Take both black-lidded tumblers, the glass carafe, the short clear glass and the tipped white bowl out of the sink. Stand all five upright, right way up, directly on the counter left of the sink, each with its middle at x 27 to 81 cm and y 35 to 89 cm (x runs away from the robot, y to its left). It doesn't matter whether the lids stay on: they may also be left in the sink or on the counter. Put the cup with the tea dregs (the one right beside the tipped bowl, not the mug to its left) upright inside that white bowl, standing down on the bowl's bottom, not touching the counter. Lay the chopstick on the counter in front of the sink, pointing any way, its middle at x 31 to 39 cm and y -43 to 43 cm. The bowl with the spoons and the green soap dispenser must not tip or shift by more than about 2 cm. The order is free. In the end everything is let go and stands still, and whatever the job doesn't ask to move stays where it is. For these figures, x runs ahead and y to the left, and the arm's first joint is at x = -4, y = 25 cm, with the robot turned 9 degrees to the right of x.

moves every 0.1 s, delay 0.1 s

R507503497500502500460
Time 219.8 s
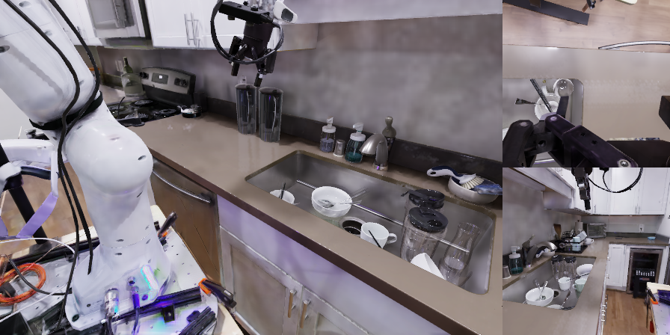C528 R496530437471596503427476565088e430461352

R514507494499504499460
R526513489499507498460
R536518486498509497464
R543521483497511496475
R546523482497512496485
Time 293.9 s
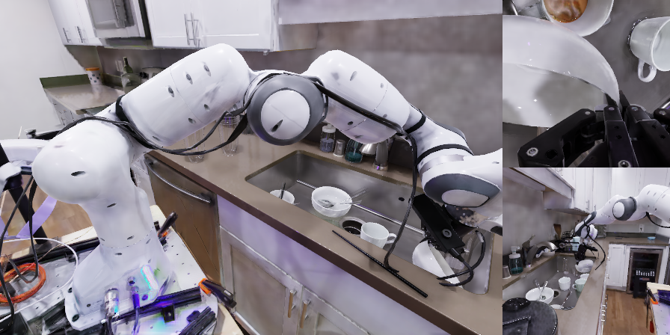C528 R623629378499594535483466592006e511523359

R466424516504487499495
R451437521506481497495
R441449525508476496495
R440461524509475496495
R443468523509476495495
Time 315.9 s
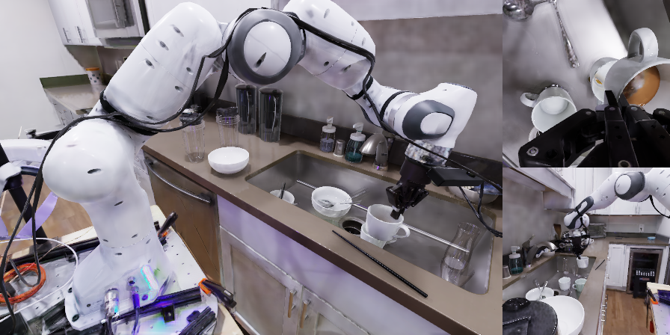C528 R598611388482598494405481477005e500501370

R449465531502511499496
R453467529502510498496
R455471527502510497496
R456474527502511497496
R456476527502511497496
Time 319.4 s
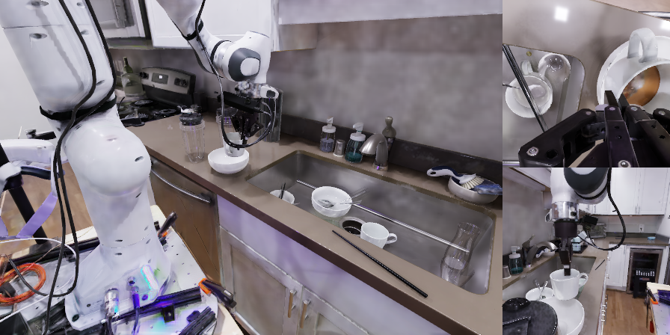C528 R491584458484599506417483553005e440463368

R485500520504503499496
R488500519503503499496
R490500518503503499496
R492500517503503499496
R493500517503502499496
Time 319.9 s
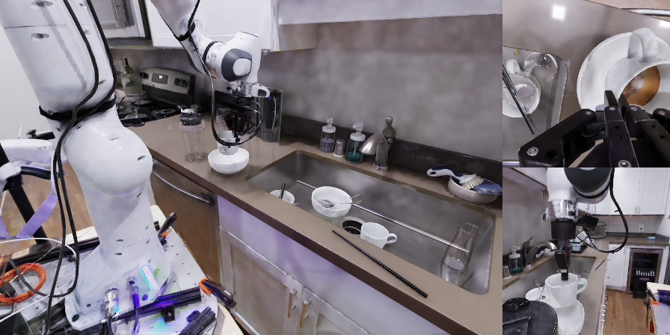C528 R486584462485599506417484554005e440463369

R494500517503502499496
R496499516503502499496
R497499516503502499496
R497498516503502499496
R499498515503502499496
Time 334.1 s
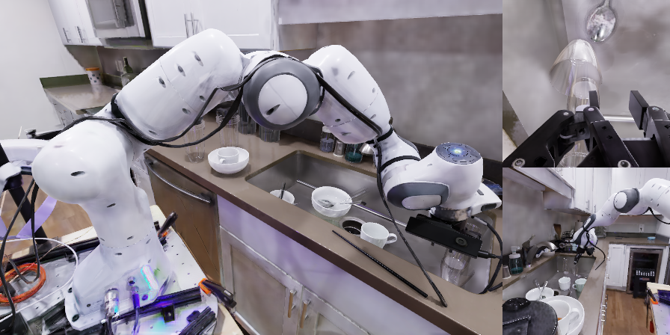C528 R634632376536592517434512574036e510519361

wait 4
R504508501
R507515502501500499500
R512528504
R518539505
R520535506502500497500
R523535507502500497500
R524531507502500497500
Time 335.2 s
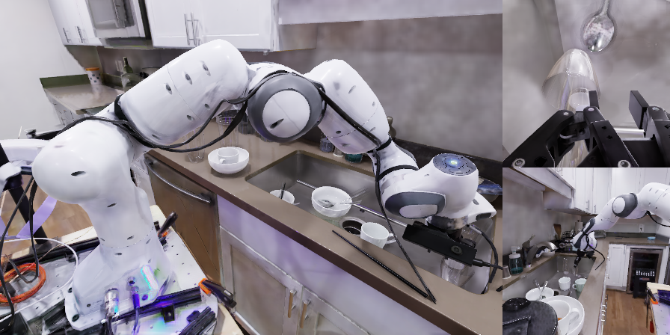C528 R635640377535592518434511574036e511524361

R525527507501500496500
R523525506501501497500
R520519505
R518517504
R516515502
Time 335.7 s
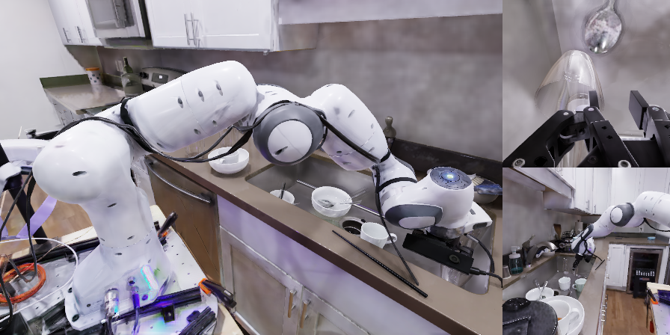C528 R639648379537591518434512574036e513535362

R514515502
R513515501
R512515501
R512515501
R510514501
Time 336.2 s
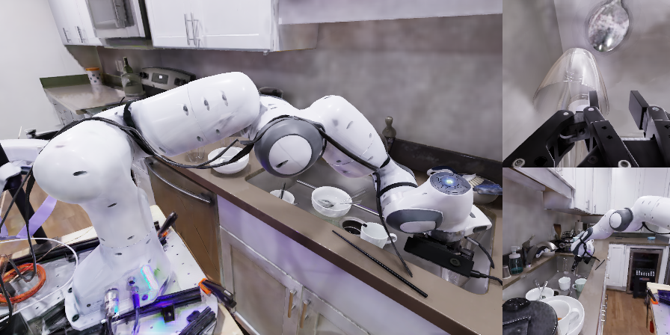C528 R641650379538591518434513574036e513540363

R509511501
R507509500
R506507499
R506506499
R505506498
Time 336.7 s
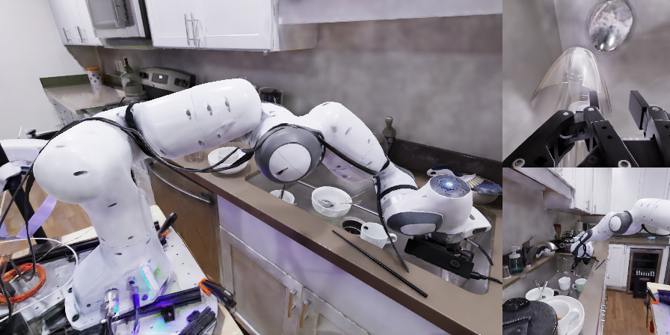C528 R642652380538591519434512574036e513543363

R506504498
R507500499
R507496500
R506495500
R503495500
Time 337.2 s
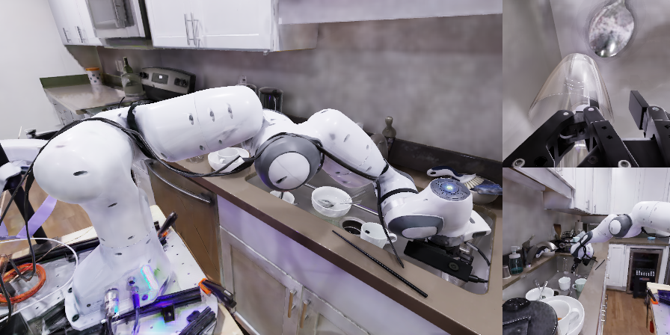C528 R643654380538591518435512575036e513547363

R501497499
hold
hold
hold
hold
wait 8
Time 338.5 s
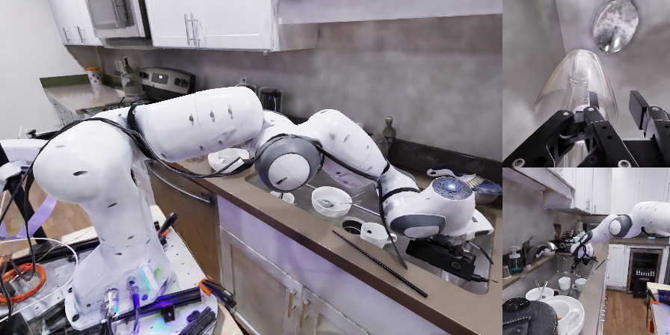C528 R644654379538591518435512575036e513547362

hold
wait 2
R500498501500499500464
R500498501500499500464
R500498501500499500468
R500499501501499500478
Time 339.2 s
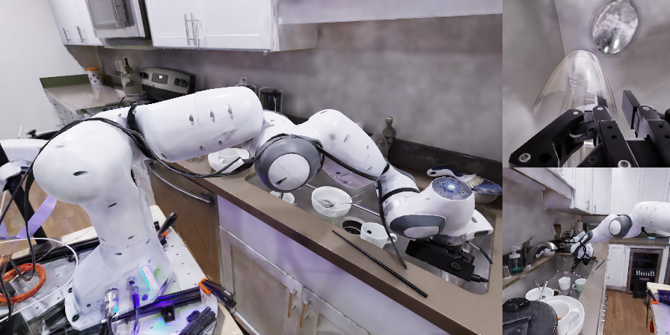C528 R643654379538591518435512575017e513547362

R500499501501499500488
R499500500500499500493
R499501500500499500493
R499501500500500500493
hold
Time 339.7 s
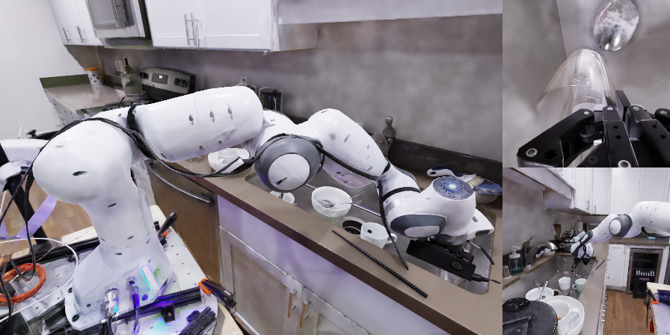C528 R644653380538591518435512575007e513546362

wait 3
R498493500
R497486500
R495470501
R494456501
R489437503
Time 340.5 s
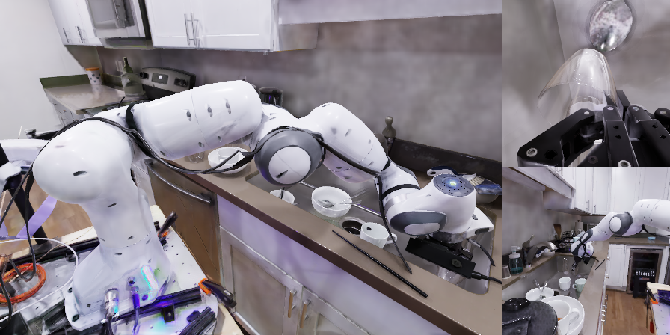C528 R642651380536591519434511575007e513541362

R484424504500499498493
R475431509500498499493
R466443513500497499493
R460459517500496499493
R457471519500495498493
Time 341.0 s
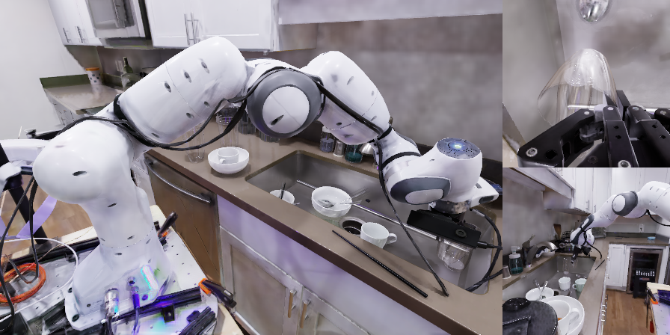C528 R636629384535591520432511572007e510520363

R457477520500495498493
R458477519500496498493
R460476518500496497493
R462474518500496497493
R463473518500496497493
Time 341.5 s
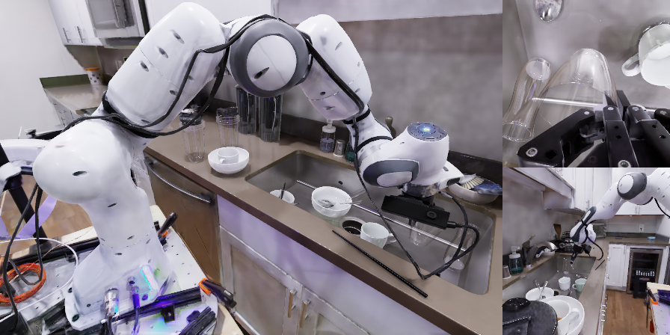C528 R618623395532592523424510565007e502503364

R465472518500496497493
R466472518501497496493
R467472518501497496493
R468473518501497496493
R469473518501497496493
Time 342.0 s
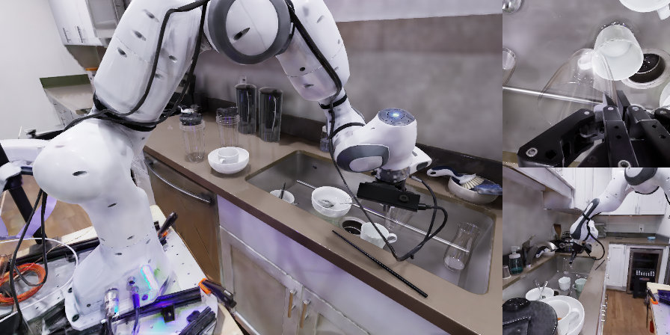C528 R602618405529592526419509558007e494491364

R470473518501497496493
R471473518501497496493
R472473519501497496493
R474473520501497496493
R475474522501497496493
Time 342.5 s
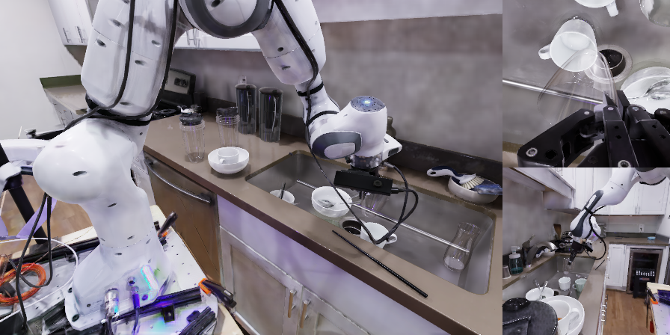C528 R588613413527592529414509551007e487483365

R476474523501497496493
R477475525501498496493
R478475527501498495493
R479476529502498495493
R480476530502498496493
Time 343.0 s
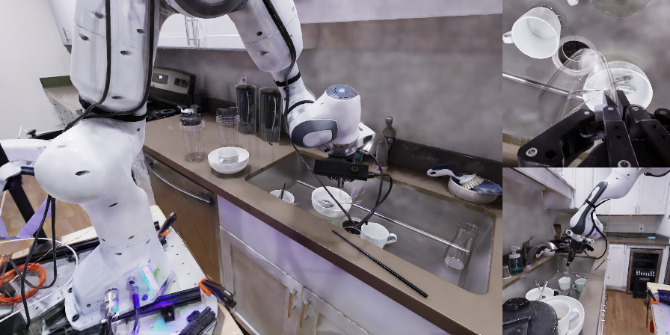C528 R572608425524592531410509542007e478477367

R481476531502498496493
R482476532502498496493
R482477534503499496493
R483477535503500496493
R483478536503500496493
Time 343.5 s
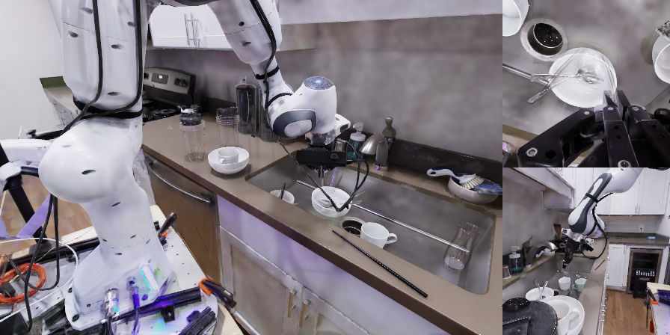C528 R558605436521592532406510532007e471473370

R484478537503500497493
R484478538504500497493
R484478539504501497493
R484478539504501497493
R484479540503501497493
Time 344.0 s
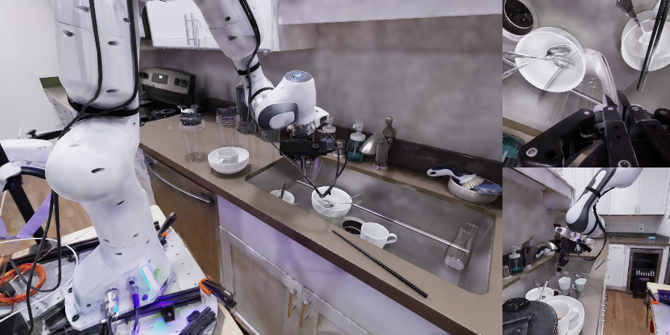C528 R547602448518592534404510525007e466471373

R485479541503500497493
R485480541503500497493
R486481541503500497493
R486481541503500497493
R486482541504501497493
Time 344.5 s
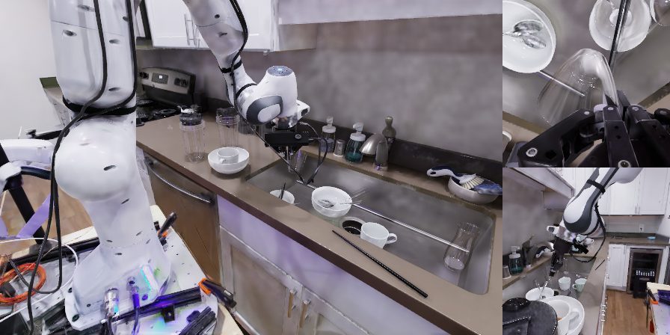C528 R532600462515592535402510517007e461470376

R486482542504501497493
R486483543504501497493
R486483544504501497493
R486483545504501497493
R487483547504501497493
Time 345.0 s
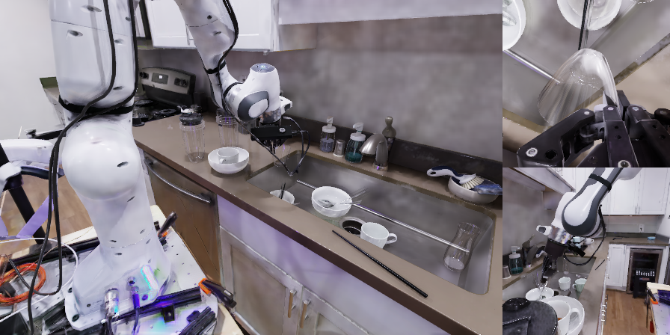C528 R519599474513592536401510510007e458470380

R488483549505501498493
R488483551505500498493
R489489552505501498493
R490494552504501499493
R498497544504502499493
